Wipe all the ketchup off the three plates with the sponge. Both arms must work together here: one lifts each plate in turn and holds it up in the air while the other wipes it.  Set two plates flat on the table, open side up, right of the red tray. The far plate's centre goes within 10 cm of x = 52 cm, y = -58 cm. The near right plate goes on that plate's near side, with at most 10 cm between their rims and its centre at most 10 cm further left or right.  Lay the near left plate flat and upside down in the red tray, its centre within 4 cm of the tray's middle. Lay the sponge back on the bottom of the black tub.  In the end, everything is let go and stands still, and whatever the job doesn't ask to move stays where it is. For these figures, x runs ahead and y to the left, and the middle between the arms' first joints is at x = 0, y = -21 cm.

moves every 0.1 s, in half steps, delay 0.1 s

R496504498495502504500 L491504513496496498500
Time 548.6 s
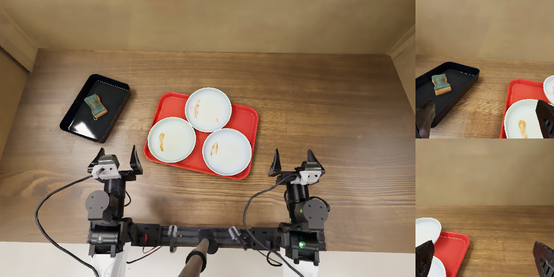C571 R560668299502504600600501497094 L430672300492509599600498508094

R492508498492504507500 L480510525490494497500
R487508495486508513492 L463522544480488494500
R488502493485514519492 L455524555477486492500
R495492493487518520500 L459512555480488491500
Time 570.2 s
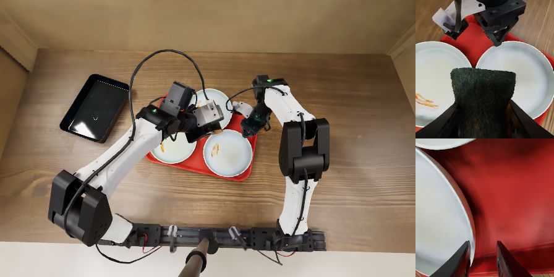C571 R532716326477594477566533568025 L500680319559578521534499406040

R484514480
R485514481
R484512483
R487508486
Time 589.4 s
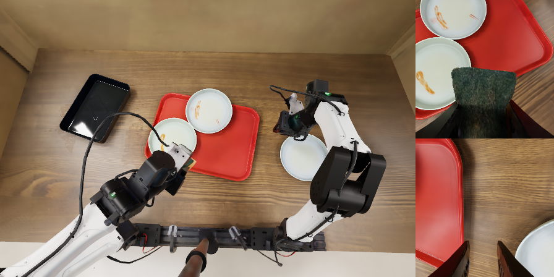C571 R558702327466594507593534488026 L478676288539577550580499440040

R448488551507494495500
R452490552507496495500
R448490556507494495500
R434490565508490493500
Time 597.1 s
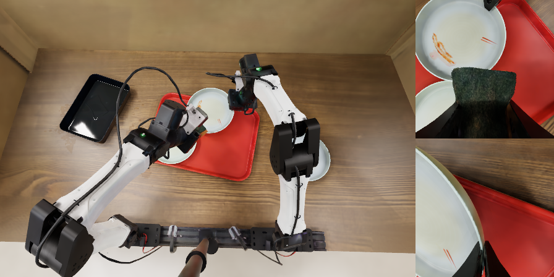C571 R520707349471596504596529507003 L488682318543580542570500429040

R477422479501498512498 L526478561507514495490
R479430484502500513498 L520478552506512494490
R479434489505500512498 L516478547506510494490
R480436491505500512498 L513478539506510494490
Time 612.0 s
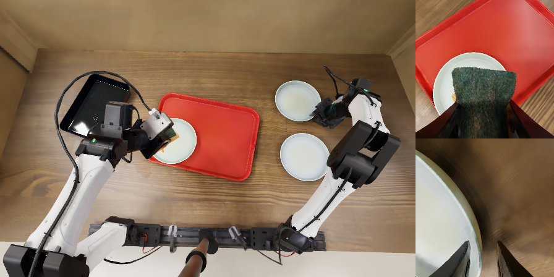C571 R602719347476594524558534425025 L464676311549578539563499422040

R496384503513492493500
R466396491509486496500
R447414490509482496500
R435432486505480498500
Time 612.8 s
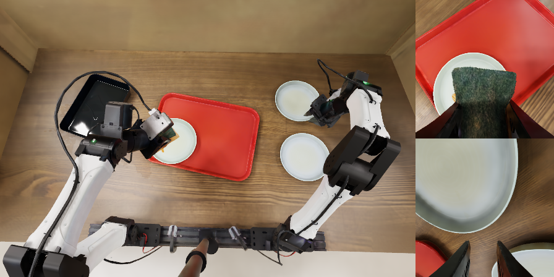C571 R589707340471595515567531433025 L464676311549578539563499422040

R431462497510478498500
R427464502513476498500
R414468500513474498500
R404468501513472498500
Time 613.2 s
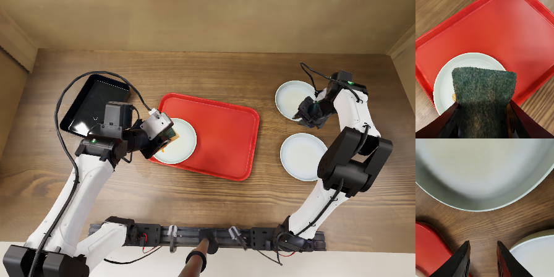C571 R577707338469595511574531440025 L464676311549578539563499422040

R403468498512472499500
R408468499512472499500
R409470497513472500500
R407470496513472500500
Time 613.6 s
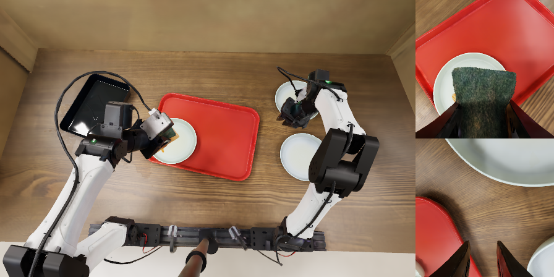C571 R563707337468595507582531452025 L464676311549578539563499422040

R407468496512472502500
R405468495512472502500
R405470495512472502500
R405470495512472502500
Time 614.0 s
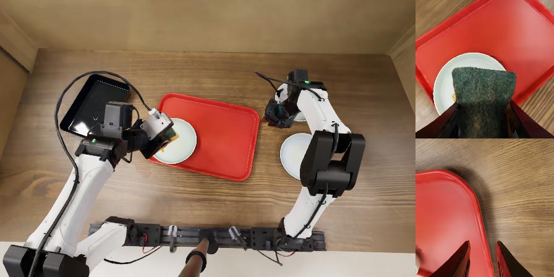C571 R549707336468595504588531464025 L464676311549578539563499422040

R404470494512472502500
R404470494510472503500
R406472493510474503500
R405472495512474504500
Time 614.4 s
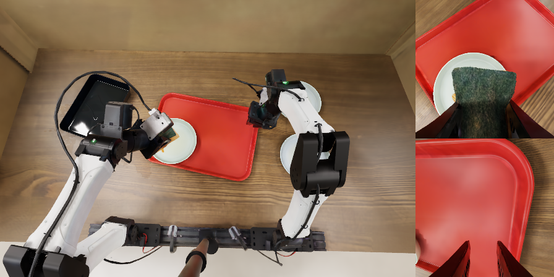C571 R534707334467595500592532478025 L464676311549578539563499422040

R403472498510474503500
R404474501510474503500
R402476505509474505500
R405486499505474503500
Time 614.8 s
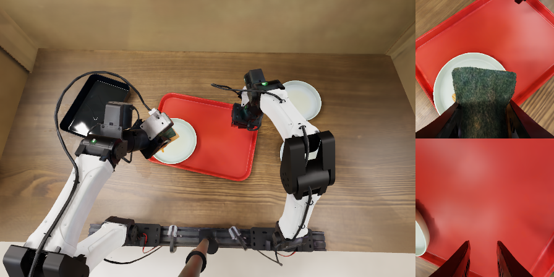C571 R520705333467594498594533492025 L464676311549578539563499422040

R407492496503474504500
R403490496504472505500
R407488496504474505500
R416488496504476505500
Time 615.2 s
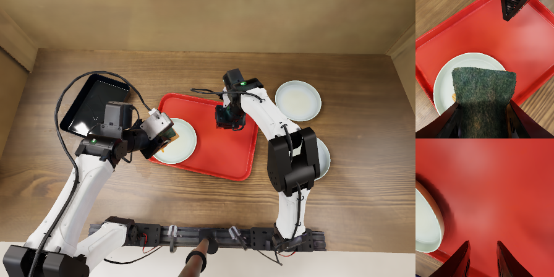C571 R506706331468594493595532505025 L464676311549578539563499422040

R428488498504480505500
R439488499504484505500
R448488500504486505500
R454488498504486505500
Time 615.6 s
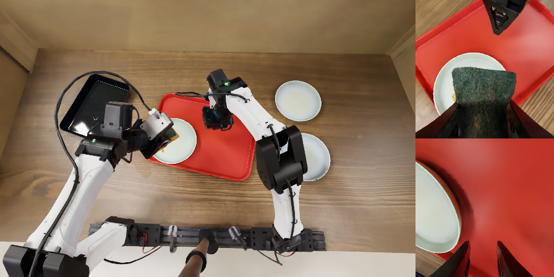C571 R497706330469594490594532514025 L464676311549578539563499422040

R460488499504488505500
R462488498503490504500
R464488499503490504500
R463488501504490505500
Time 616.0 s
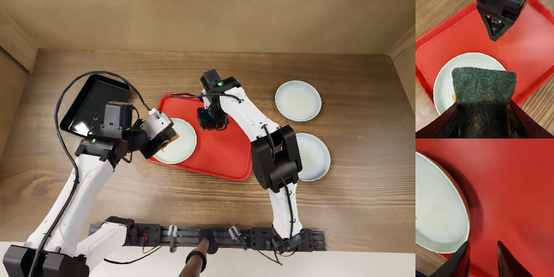C571 R493706330469594489593532517025 L464676311549578539563499422040

R464488499504490505500
R469488499503492504500
R473488499503494504500
R477488501504494505500
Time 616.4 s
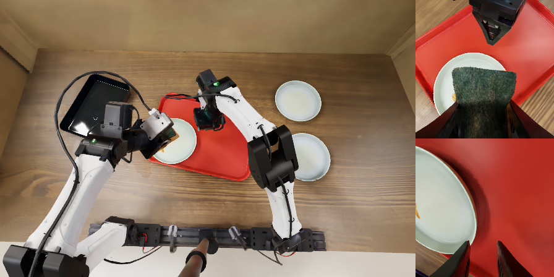C571 R490706329470594488593532520025 L464676311549578539563499422040

R481488501504496505500
R482488500503496504500
R482488500503496504500
R482488500503496504500
R484490500
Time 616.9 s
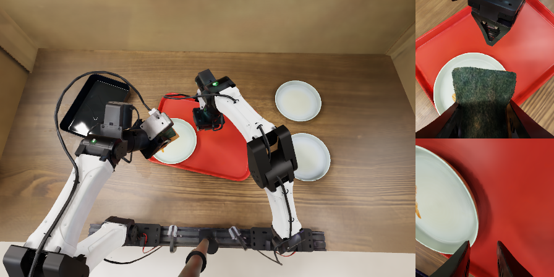C571 R489706329469594488592532521025 L464676311549578539563499422040

R489494499
R494496499
hold
hold
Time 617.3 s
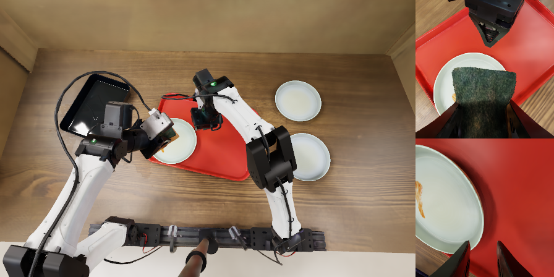C571 R488705329469594489592533522025 L464676311549578539563499422040

hold
hold
hold
hold
R496510498
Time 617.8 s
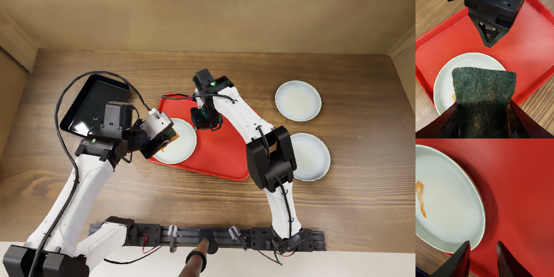C571 R488705329468594489592533522025 L464676311549578539563499422040

R495518497
R489536494502500501500
R489550492
R497550480
R500548479495502497500
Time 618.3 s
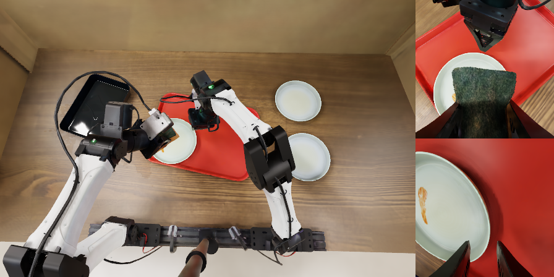C571 R485708330467594492590535525025 L464676311549578539563499422040

R500544482
R502542483495504497500
R502540483495504497500
R504536484495506497500
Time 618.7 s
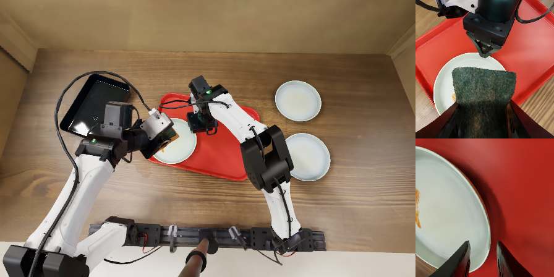C571 R483712329466594492590535526025 L464676311549578539563499422040

R505536482495506497500
R505536482495506497500
R505536482495504497500
R507530483493504496500
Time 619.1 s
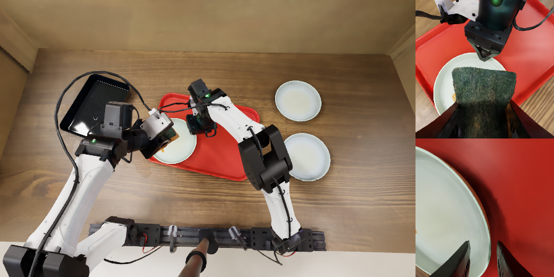C571 R482715329465594493590535526025 L464676311549578539563499422040

R508526486493504496500
R509522487495504497500
R508518489495504497500
R508516489495504497500
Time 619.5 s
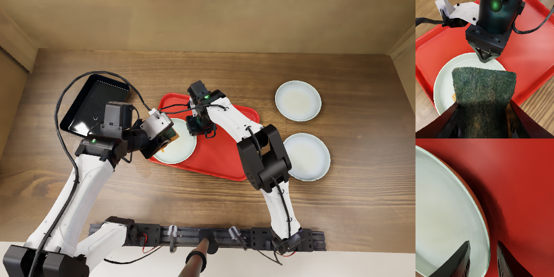C571 R482716328466594493590535526025 L464676311549578539563499422040

R508516489495504497500
R508514489495504497500
R506510494
R504504497
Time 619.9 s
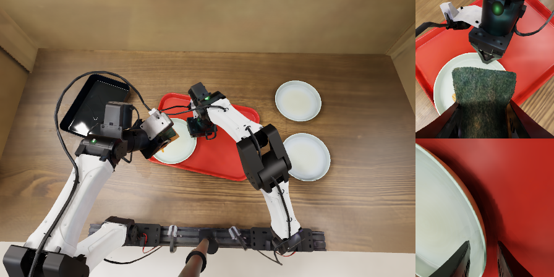C571 R483718327467594491591535524025 L464676311549578539563499422040

hold
hold
hold
hold
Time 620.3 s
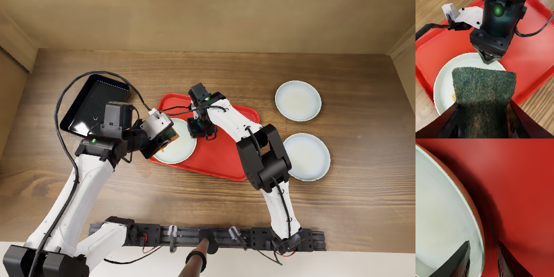C571 R483718327467594491591534523025 L464676311549578539563499422040

R501500503500500500475
R499500502500500500475
R499498502502500501493
hold
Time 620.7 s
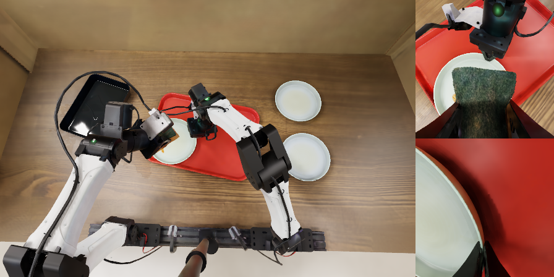C571 R483718327467594491591535523003 L464676311549578539563499422040

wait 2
R498488508504500500498
R495476513507500504498
R489450526512500507498
R483422536518500509498
R482418538518500509498
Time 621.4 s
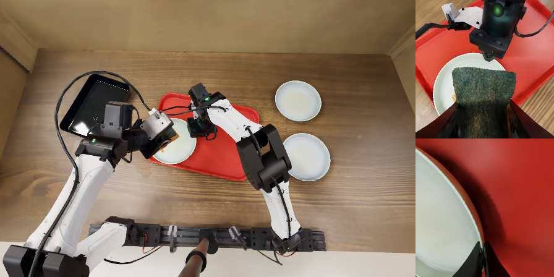C571 R483718327466594491591535523003 L464676311549578539563499422040

R499398540518500509498 L510502507500496500490
R521386538517500507498 L521504516500494500490
R517394536517498507498 L519506515500492500490
R537392540517500507498 L530514520496486500490
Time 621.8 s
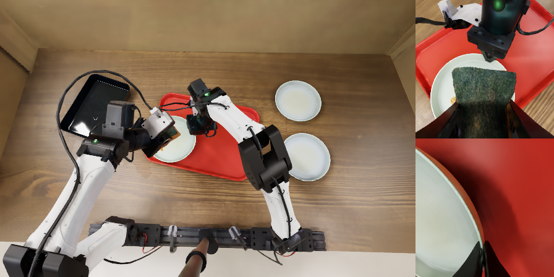C571 R483712328467594490591535523003 L466675312549577541563501423040

R553400533513500505498 L539520530495482502490
R561408526510500503498 L542526531490480502490
R553412528512498504498 L532524529490478502490
R531422528514498508498 L516514525495482502490
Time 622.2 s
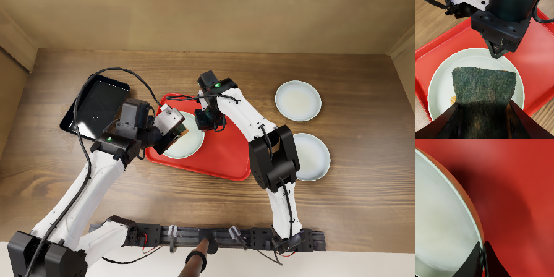C571 R492706329469594487592533521003 L472677316547577543567501426040

R522426523514496508498 L515508524497484501490
R523428517512498507498 L517508523497486501490
R523428517511498506498 L522510523497488501490
R521430520512500507498 L518512521496488503490
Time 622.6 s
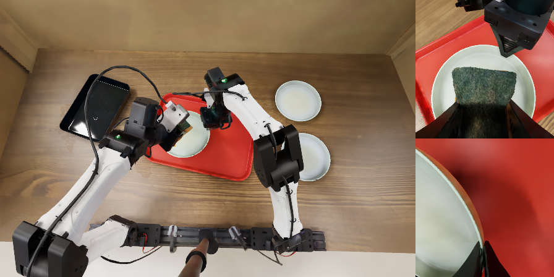C571 R496704329470594485592533521003 L475677318544577546572500430040

R518430521514498508498 L516510520496490503490
R517434518512498507498 L515508519497490501490
R517432518512500507498 L515508519499492502490
R517432518512500507498 L515508519499492502490
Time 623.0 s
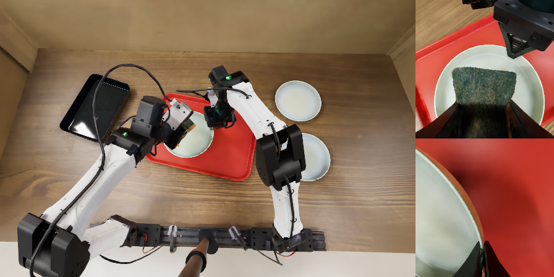C571 R499703328471594483592533521003 L478678320542578547574500433040

R515436519514500508498 L512508516499492502490
R508438520516500508498 L507508513497494501490
R503438520516500508498 L503508511
R502440517514500508498 L503506511
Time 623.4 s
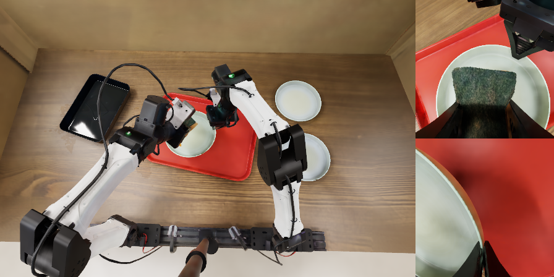C571 R501702328471594482592532520003 L479678321541578548576500435040

R502442517514500508498 L504506509
R501442519514500508498 L502506508
R502448517512500507498 L502508505
R501466512509500505498 L503504504
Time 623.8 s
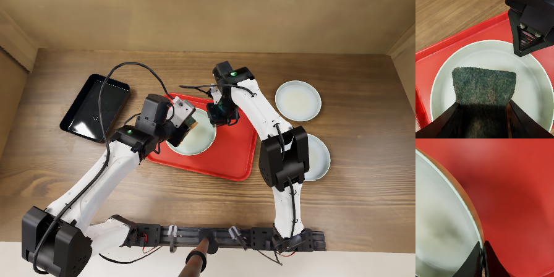C571 R501697330469594486592533522003 L479679322541578548576500435040

R499490502
R499504497
R500508496
R500508496
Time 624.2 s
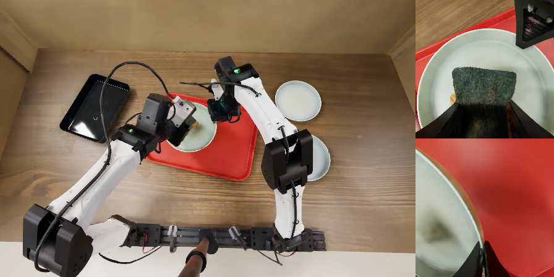C571 R501694331468594489591534523003 L479679322540578548577500436040

R499508497
R499508497
R500508496
R499506497
R500508496
R501506498
R501506498
R501506498 L507524517
R501506498 L513548534499500497490
R501506498 L514556530
R501506498 L511560526494500499490
R501506498 L512558529495500497490
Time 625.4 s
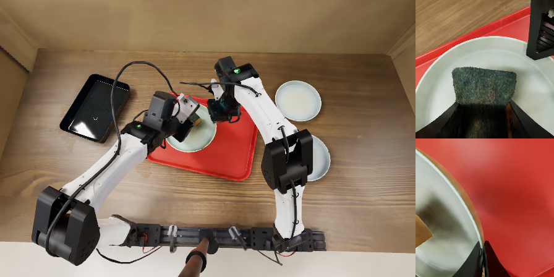C571 R501693331468594489591534523003 L482685328541577549577500436040

R501506498 L505548525492500498490
R501506498 L495534518488502496490
R499504497 L475512505495502493490
R497502496 L451512490498500492490
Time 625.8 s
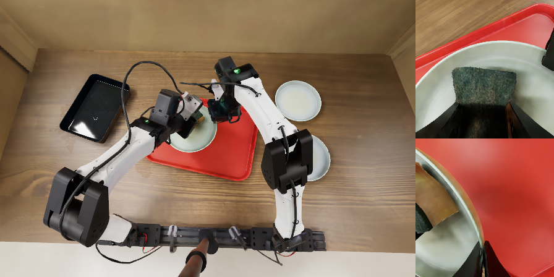C571 R502694331468594489591533523003 L484690333542577547576498435040

R496502498 L458514464503500495490
R496502498 L473516436504502497490
L490514425504504502490
L500516428503502504490
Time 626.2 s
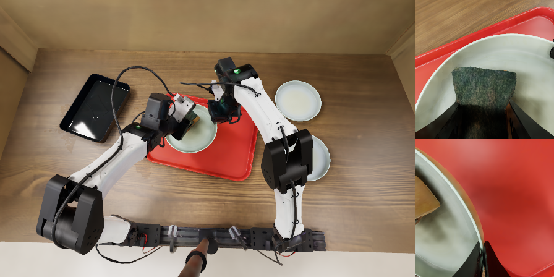C571 R502694331469594488592533523003 L480690331545574551577497436040

L517516439502500508490
L523518449502498510490
L526518464499496511490
L526518473496494512490
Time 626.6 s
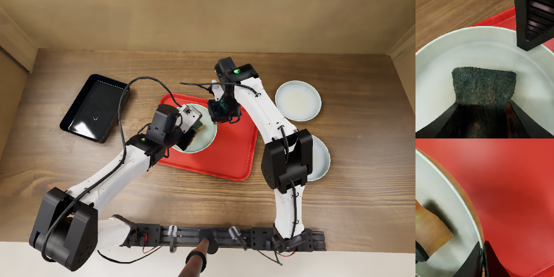C571 R502694331469594488592533523003 L485690323544573552575502434040

L510516490495494509490
L497514505494494506490
L484514526489496508490
L479514539485496510490
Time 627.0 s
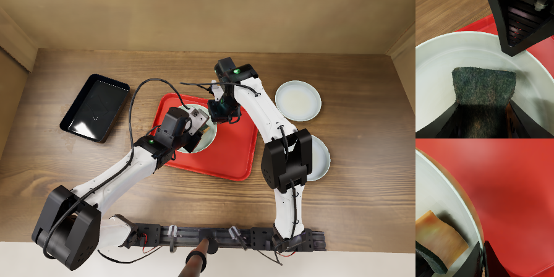C571 R502694330468594488591534523003 L489690322542575552575504434040

L477510547485498503490
L473512547487500495490
L478514533489502494490
L483514523491504495490
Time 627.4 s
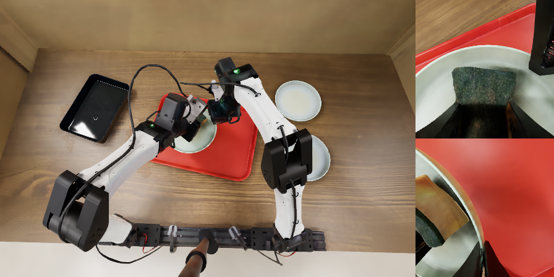C571 R502694330468594487591534522003 L487690331540578549578500437040

L471512507496506495490
L452510501498504495490
L448512479500504496490
L453514452502504496490
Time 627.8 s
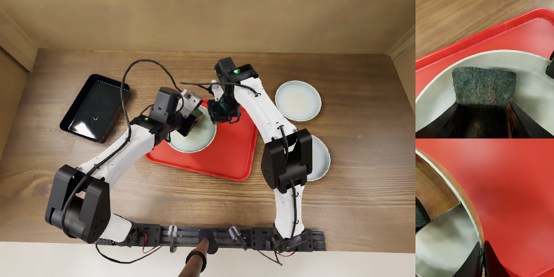C571 R501694331468594488591534522003 L484690334543577548577496436040

L469514434505502498490
L484514428504502500490
L502516433503502504490
L513518437502502508490
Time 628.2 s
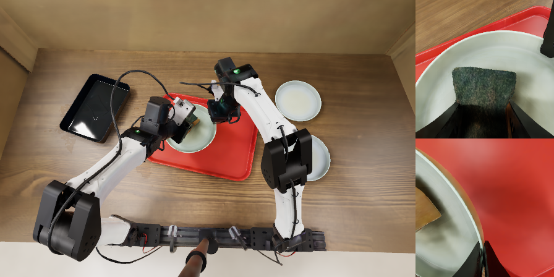C571 R501694331468594488591534522003 L480690328545573552577498436040

L516514470495500509490
L511512501490496510490
L501474512489494508490
L498436508495496504490
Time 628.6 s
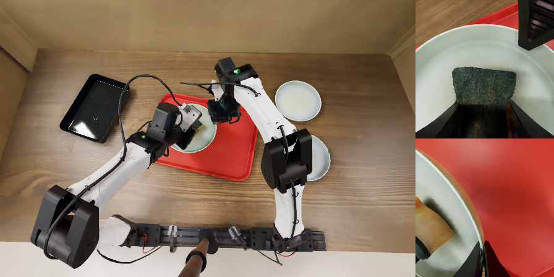C571 R502694331468594488591534522003 L484690325543576549576500435040

L496416503
L498408504
L497430501506500497490
L498454499506500497490
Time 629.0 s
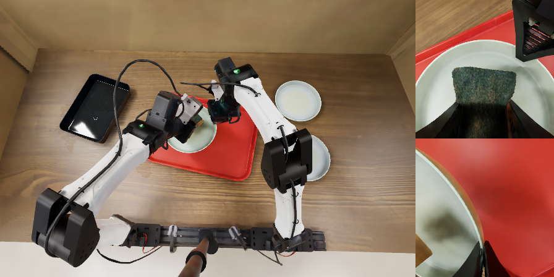C571 R502694331468594488591534522003 L484682326540579547576499435040

L497476494
L495484493
L495484493
L495482493
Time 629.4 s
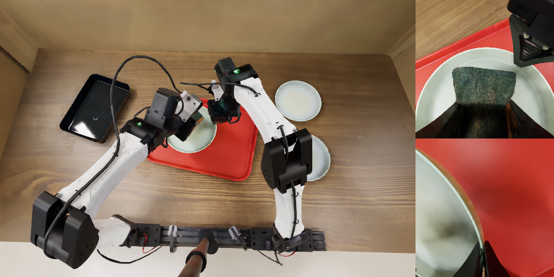C571 R502694331468594488591534522003 L484679326541578548576500435040

L497484494
L497488496
hold
hold
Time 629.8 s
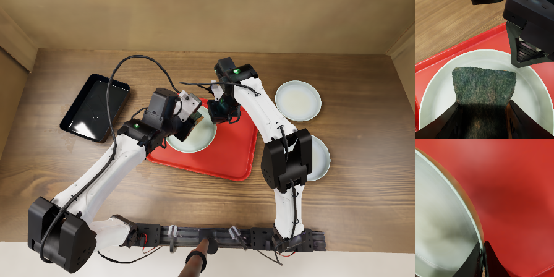C571 R501694331468594488591534522003 L484676326541577549576500435040

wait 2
L473502508
L445500518
R500498500506496497498 L423498525
R500496500512494495498 L418496527
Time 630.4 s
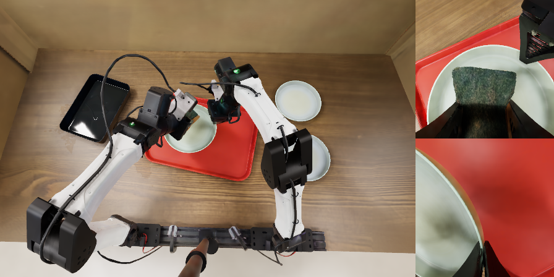C571 R502694331468594488591534522003 L479677327540578549578500437040

R502496501514492494498 L425494526503508499490
R500494496512492495498 L451490519504510497490
R499490488515488492498 L452490522504512497490
R495488488522486489498 L444496525503512499490
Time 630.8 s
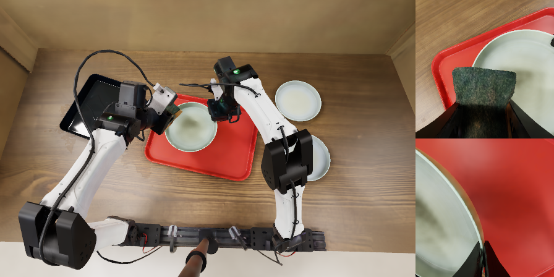C571 R502694333470595493591531527003 L465676331539578550579500439040

R496486486525484486498 L429502530503510499490
R499488486520486488498 L448510525500510500490
R502490488520488488498 L449516523496510498490
R503490490523486487498 L443514526496510498490
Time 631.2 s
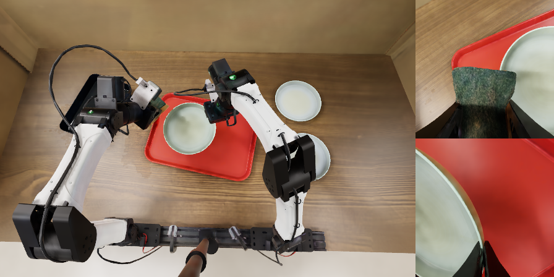C571 R500692333474597502590523536003 L454673335539577551579501438040

R502488488524484485498 L429512532498508499490
R502488488518486487498 L448514525498510499490
R503486490521488486498 L448514525499510497490
R504486493524486485498 L442514528499510497490
